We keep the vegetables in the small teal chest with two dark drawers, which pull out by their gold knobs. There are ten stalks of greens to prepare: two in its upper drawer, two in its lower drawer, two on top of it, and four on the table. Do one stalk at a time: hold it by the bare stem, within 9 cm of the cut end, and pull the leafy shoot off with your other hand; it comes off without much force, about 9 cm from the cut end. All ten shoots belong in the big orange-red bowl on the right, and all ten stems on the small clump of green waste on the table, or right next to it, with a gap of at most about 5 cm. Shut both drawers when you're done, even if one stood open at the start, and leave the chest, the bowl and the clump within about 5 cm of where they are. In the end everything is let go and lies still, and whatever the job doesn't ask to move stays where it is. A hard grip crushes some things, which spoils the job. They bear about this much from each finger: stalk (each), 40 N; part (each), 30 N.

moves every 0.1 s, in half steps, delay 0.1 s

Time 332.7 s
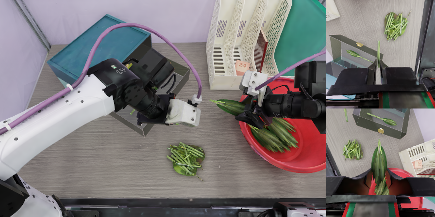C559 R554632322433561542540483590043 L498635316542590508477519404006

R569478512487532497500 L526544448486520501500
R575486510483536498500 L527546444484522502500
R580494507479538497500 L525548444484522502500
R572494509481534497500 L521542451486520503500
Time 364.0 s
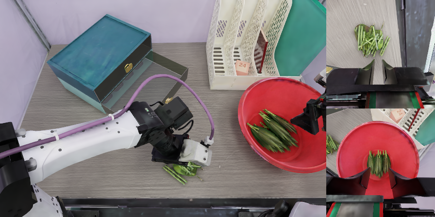C559 R601636323455564563581498559060 L505657294541590486473498404020

R470408503516486504500 L451470519503468503540
R466392511517486504500 L443468520503464505540
R469408510515488502500 L451470519503470503528
R449428519513486503500 L453468518505470503523
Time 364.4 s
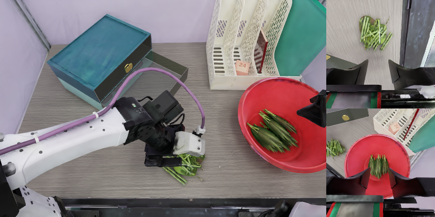C559 R599625324451559565578496562060 L500653297542590492486497401069

R431448528511486503500 L449470517505468503511
R417448537511486503500 L441470519503464505500
R438450534513492501500 L451474517505470503500
R446458538515496500500 L451472519505470503500
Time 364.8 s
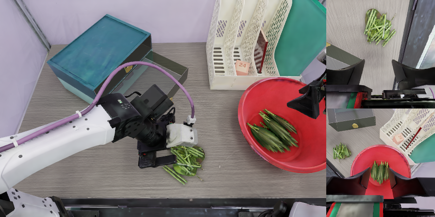C559 R589621328444556561572497569060 L495649299543590498500497400086

R445470545515498500500 L449474517503468505500
R435480552515496500500 L441470521503462505500
R425490554512494499494 L437466522503460505500
R434494558512496499494 L437464522505460503500
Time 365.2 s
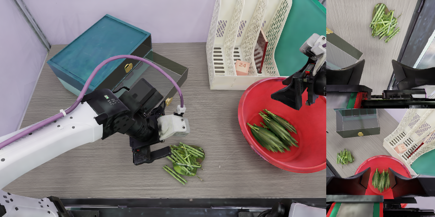C559 R575619334437551559567497574059 L489645302542591505517497401086

R439496561514498497488 L437464522505460503500
R465496550511504495488 L452474514505470503500
R463508549509504496488 L452476514503470505500
R457514550510504498488 L452476514503468505500
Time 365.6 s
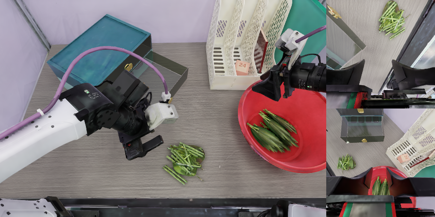C559 R565619340434548558564495577043 L483642304541591511531497405086

R441522552510500498488 L443470520503462505500
R455516544510500498488 L453470518505470503500
R457514542512502497488 L453464520507470502500
R454514540514504497488 L455462519507470502500
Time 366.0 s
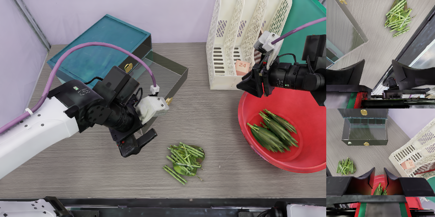C559 R555624344431547555560496580026 L477640306537592514544496410086

R438520540514502497488 L451456525509464502500
R447516534514502497490 L458458523511470501500
R451516533514502499494 L458456523511470501500
R452516529514504499500 L456456521509468502500
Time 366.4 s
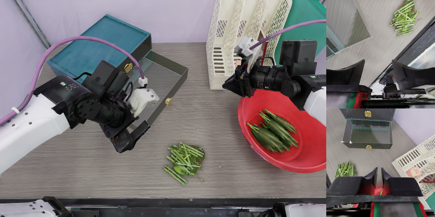C559 R545629345428546552557495582014 L472638308535592519555496417086

R437520528514502499500 L449454525509464502500
R446516524512502497500 L456460521509470502500
R448518523508506498500 L455460519509470502500
R450518523507510496500 L457460519509470502500
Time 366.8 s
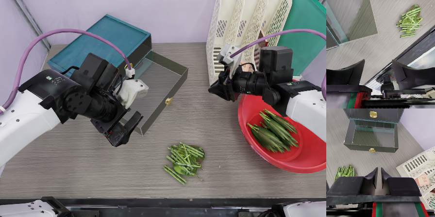C559 R534635345426545549553495585013 L467634310531592524567496426086

R438526518505510497500 L452456522509468502500
R446522516503510495500 L457460519509472502500
R453530518503512495500 L461462516509476504500
R460536522503514495500 L464464513509476504500
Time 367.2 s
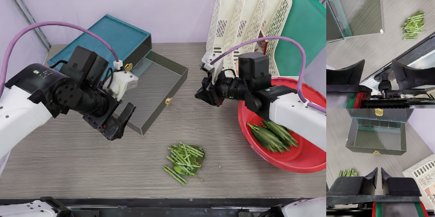C559 R525640344426548547552497586013 L463631313528592527575496434086

R452548522501512496500 L462464514509476504500
R459542518501512496500 L465466515509478502500
R474540521504512499500 L472470511509484504500
R489538523506512500500 L479474507509490504500
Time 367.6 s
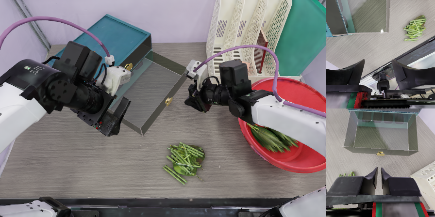C559 R517651343427553544552501585013 L459629314526592529581496441086

R492538527509512502500 L485478506509494504500
R490540527506510500500 L485478506511494501500
R490520525511508501500 L487478505511496501500
R488510528511508501500 L487478505511496501500
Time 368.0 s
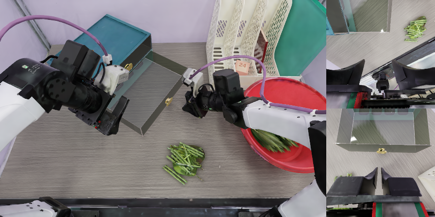C559 R516660343428554544554504584013 L459629314525592529581496442086

R489504530513506501500 L487482507509496502500
R489504530511506501500 L491486506507496502500
R490506527510506499500 L495494505
R490500527511508501500
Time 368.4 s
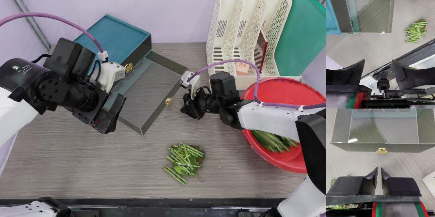C559 R515664343428554544554505584013 L457626315524591534583500444086

R488496528511506501500
R490494527511506501500
R491496529510506499500
R489496530510506499500
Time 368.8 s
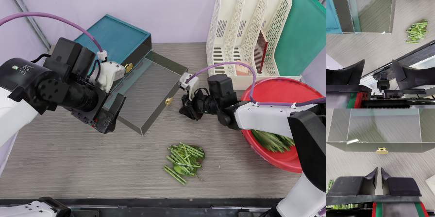C559 R514666344428554543554505584013 L457626315523591534583500444086

R487492532513506501500
R489486532513506501500
R492478533515508500500
R492474533515508500500
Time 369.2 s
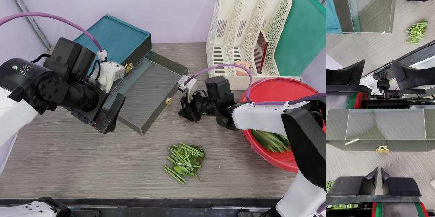C559 R513668343428555542554506584013 L457626315523591534583500444086

R494474533515508500500
R494474533515506500500
R495476530513506501500
R496478526511504501500
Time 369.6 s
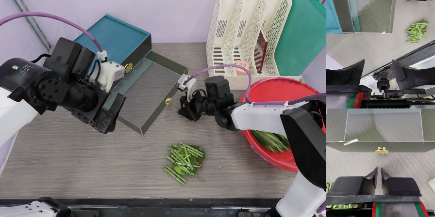C559 R513668345429554545555504583013 L457626315523591534583500444086

R494482518509502502500
R496490509
hold
hold
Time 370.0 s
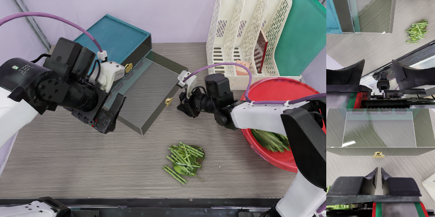C559 R513665348429551548557501582013 L457626315523591534583500444086

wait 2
R485500508
R473500517
R454502530501500504500
R445506535
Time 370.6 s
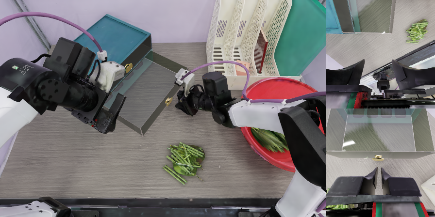C559 R509664351428550549556500583013 L457626315523591534583500444086

R441510537499502504500
R438506540
R438502542501502506500
R437500543501502506500
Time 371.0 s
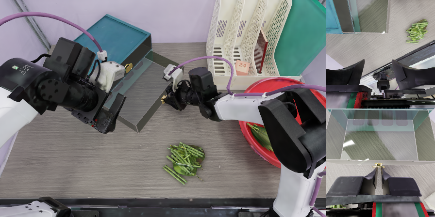C559 R498665357427548549556501583013 L457626315523591534583500444086

R438500542
R437500543501502504500
R438502542
R442504539
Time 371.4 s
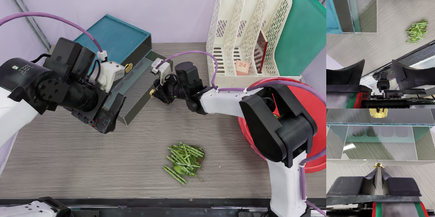C559 R489665364426545549555500583013 L457626315523591534583500444086

R449508534
R453510528495504497500
R461512524493502496500
R464514521493502496500
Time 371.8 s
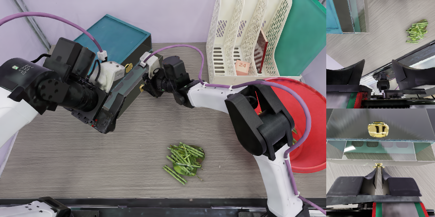C559 R479664371425543550555500583013 L457626315523591534583500444086

R469514518493502496500
R475516515493502496500
R487518505493502496500
R489518505493502496500
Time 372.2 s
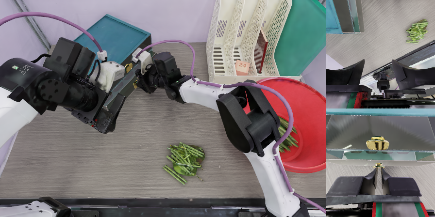C559 R472664375425542550555500583013 L457626315523591534583500444086

R489518505492502494500
R489516505493502496500
R490516502495502495500
R494518501495502495500
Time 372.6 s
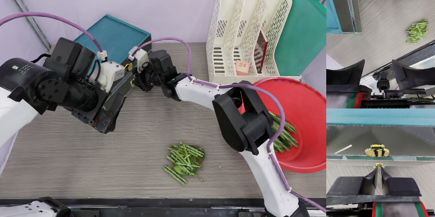C559 R470664377425543550556500583013 L457626315523591534583500444086

R494518501495502495500
R491516504495502495500
R491518504493502496500
R494516501493502496500
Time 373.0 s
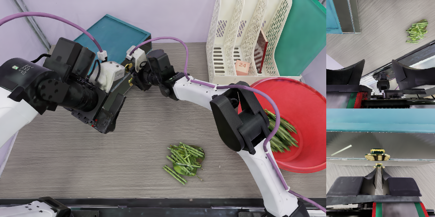C559 R468664378425543550556500583013 L457626315523591534583500444086

R500516498493502496500
R501516496495500495500
R501514496
R501514496
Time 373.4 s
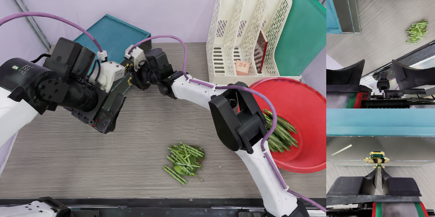C559 R468664378425544550556501583013 L457626315523591534583500444086

R501514496
R501514496
R501512496
R501506498
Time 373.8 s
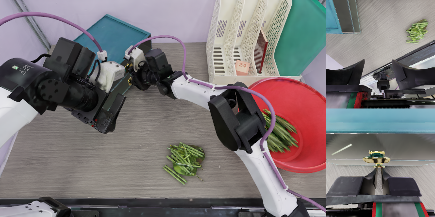C559 R467666378426545549556501583013 L457626315523591534583500444086

hold
R505498503
R505498503
R505498503
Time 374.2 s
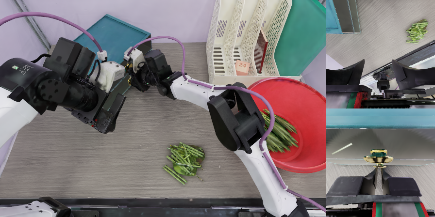C559 R467666377426546549556502583013 L457626315523591534583500444086

R503498503
R502498501
R502498501
R502496501
R502498501
hold
R513496493
R525496483
R547472467500500500540
R563436457502500501540
R568364466510500508540
R545354491517500512536
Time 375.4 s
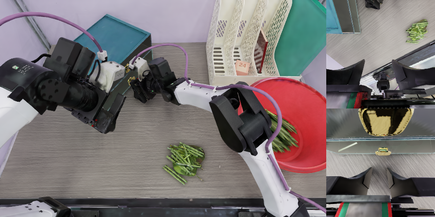C559 R474671370429553546556505582053 L457626315523591534583500444086

R545342489517498510531
R543370475508496506516
R551394458
R547410459496496499500
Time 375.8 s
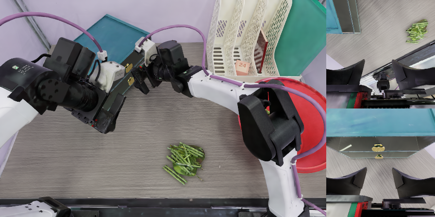C559 R480648370427545552558500582086 L457626315523591534583500444086

R544420462
R531452469496496499500
R520480474495494497500
R515498480495494497500
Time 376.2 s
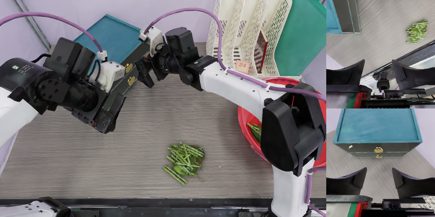C559 R484636368427544552558500581086 L457626315523591534583500444086

R513500484498494499500
R511496487
R509494487
R510492489
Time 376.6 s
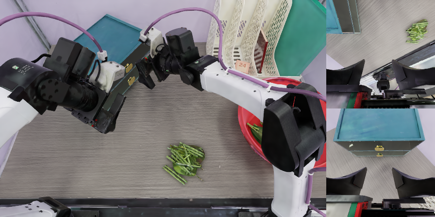C559 R485637366427546550557501582086 L457626315523591534583500444086

R506486492
R501484496
R500490498
hold
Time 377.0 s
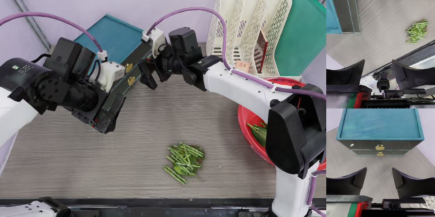C559 R486635365426546549556501583086 L457626315523591534583500444086

R498506500
R500508502
R499506502
R499506502
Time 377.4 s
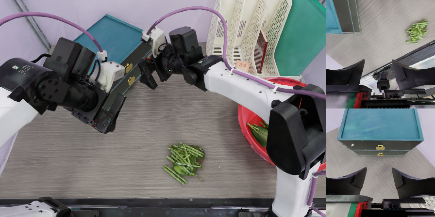C559 R486635365426545549556501583086 L457626315523591534583500444086

R499504502
R499504502
R499504502
R499504502
